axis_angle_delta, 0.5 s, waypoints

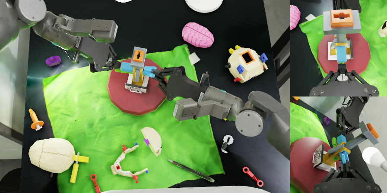R 418 -16 95, 52 83 -20, 65 -23 72, 5. L 445 82 95, -18 -68 -71, -97 26 0, 0. Camera 105 19 891, 30 -1 -95, -3 -100 0

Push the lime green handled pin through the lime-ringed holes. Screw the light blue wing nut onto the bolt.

right position: -0.1 -0.1 -0.2; rotation: -0.97 0.18 0.18 0.4; gripper: 3.4
left position: 0.0 0.0 0.0; rotation: -0.51 -0.67 0.54 0.1
